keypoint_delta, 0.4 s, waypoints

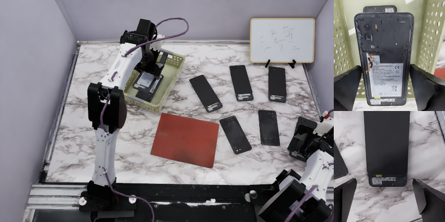R 497 887 323, 27 79 55, 90 -1 -43, 92. L -93 813 638, 17 91 38, 92 0 -40, 75. Camera 940, -2 87 49, 100 2 0

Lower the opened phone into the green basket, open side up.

R500501500496500502504500499 L493486508492494517517495503
